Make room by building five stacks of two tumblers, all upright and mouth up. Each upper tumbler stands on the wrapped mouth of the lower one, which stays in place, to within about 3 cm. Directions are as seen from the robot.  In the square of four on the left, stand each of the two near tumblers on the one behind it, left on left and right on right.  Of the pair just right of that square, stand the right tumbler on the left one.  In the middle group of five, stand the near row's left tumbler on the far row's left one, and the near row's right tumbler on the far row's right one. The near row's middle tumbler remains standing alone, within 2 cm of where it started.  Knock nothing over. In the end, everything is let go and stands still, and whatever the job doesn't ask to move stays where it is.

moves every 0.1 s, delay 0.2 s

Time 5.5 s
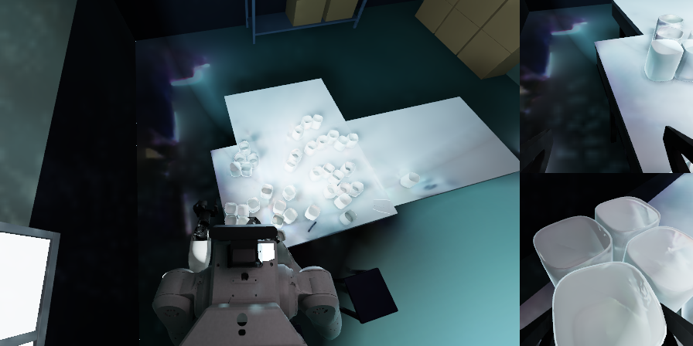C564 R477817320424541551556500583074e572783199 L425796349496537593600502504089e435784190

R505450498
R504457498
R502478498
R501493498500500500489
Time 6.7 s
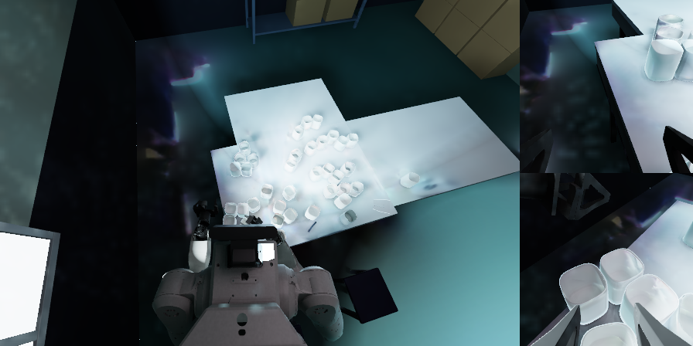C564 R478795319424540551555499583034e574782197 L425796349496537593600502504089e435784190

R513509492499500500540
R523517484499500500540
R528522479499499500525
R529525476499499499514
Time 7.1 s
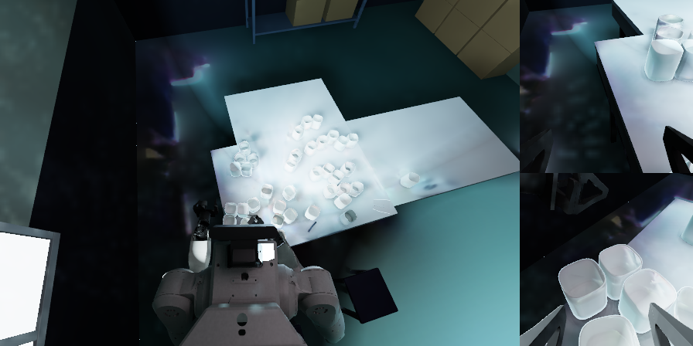C564 R484798317424539552556499583081e578778193 L425796349496537593600502504089e435784190

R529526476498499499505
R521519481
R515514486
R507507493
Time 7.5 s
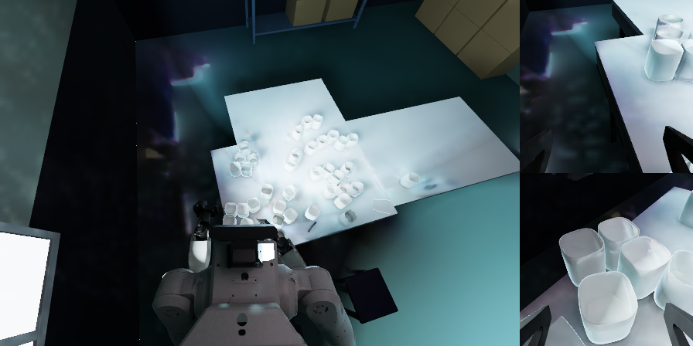C564 R494806309424541551556500583089e585772187 L425796349496537593600502504089e435784190

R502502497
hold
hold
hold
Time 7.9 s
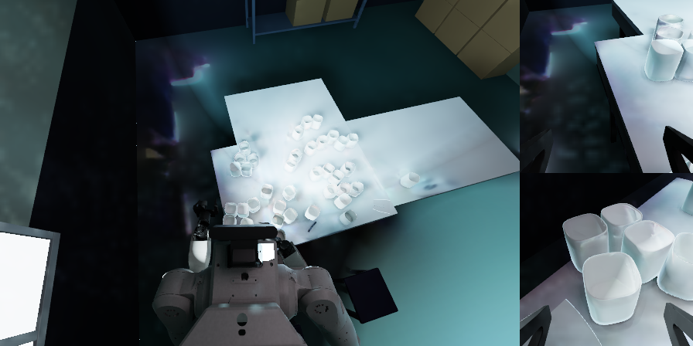C564 R495807308424541550555500583089e586772187 L425796349496537593600502504089e435784190

hold
R494509505
R487516511501500499500
R482522517
R481518519
R485515517
R487511514
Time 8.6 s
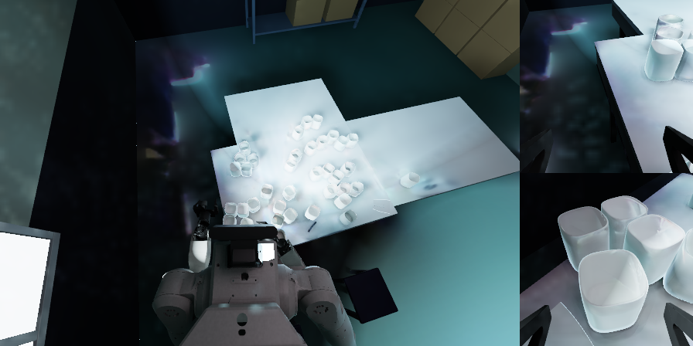C564 R489815313424541550555500584089e582776190 L425796349496537593600502504089e435784190

R488509511
R489507509
R492505508
R494504506
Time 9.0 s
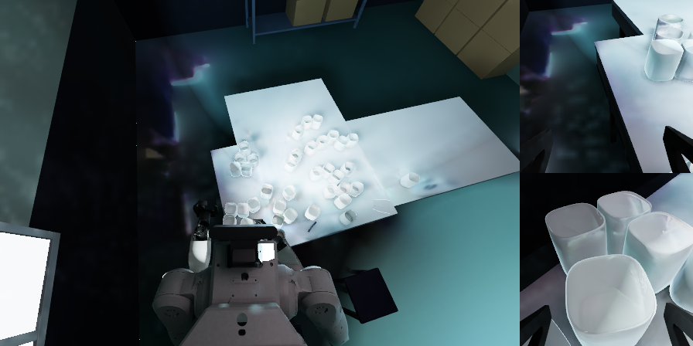C564 R485819316424541550555500584089e578779194 L425796349496537593600502504089e435784190

R494503505
R493503505
R493503505
R493503505
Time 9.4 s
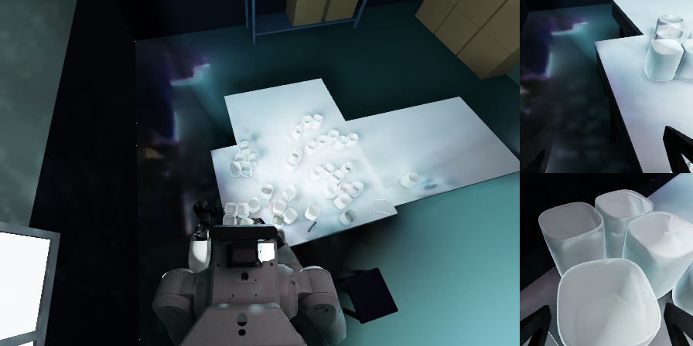C564 R483820317424541550555500584089e576781196 L425796349496537593600502504089e435784190

R495502504
R497501503
R499500502
hold
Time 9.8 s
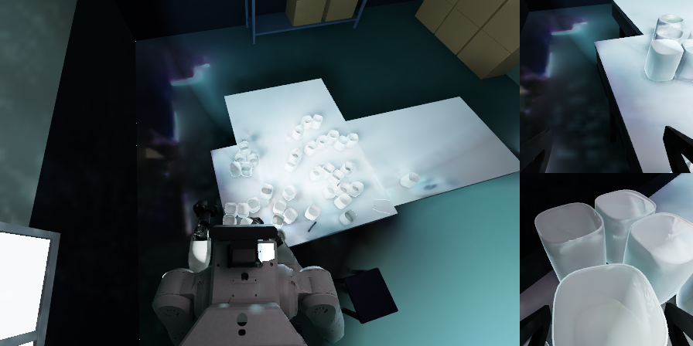C564 R482821318424541550555500584089e575782197 L425796349496537593600502504089e435784190

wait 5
R499500500500500500494
R500500500500500500494
R500500500500500500489
R500500500500500500489
R500500500500500500489
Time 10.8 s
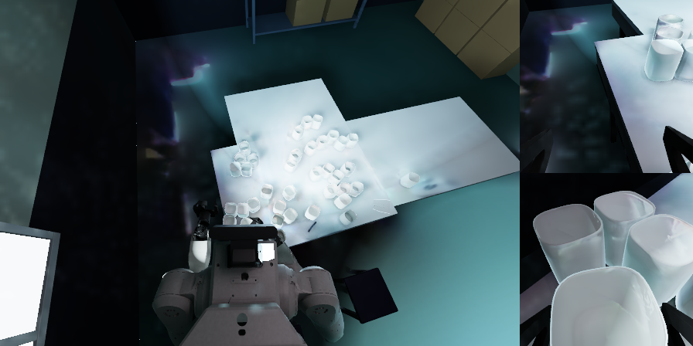C564 R481821319424541550555499583077e574782197 L425796349496537593600502504089e435784190

R500500500500500500489
R500500500500500500489
R500500500500500500494
R500500500500500500494
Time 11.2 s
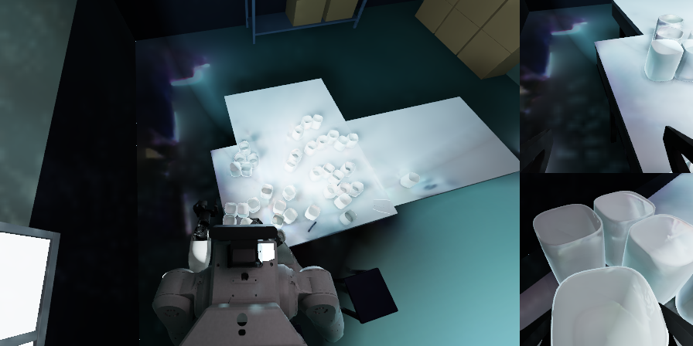C564 R481821319424541550555499583073e574782197 L425796349496537593600502504089e435784190

R500486499499500501494
R500471499499500501504
R499452499
R499440500
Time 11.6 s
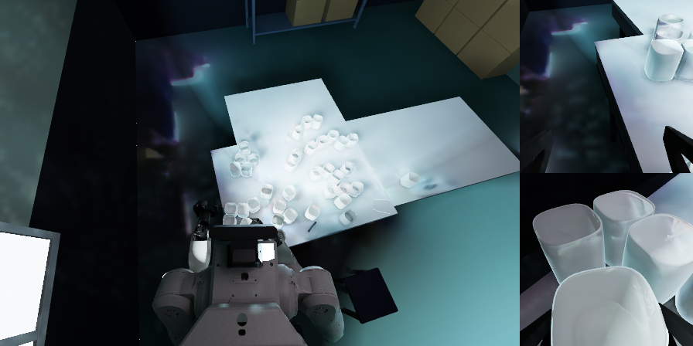C564 R481815319424542550555500583073e575782197 L425796349496537593600502504089e435784190

R500447499
R500456499
R500476499
R500491499
